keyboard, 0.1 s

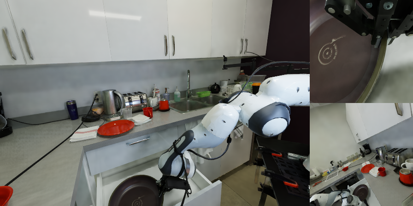R -18 706 583, -42 91 -7, 89 42 19, 8. Camera 380, -2 24 97, 100 8 0

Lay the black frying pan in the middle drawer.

> d1 f1 x8
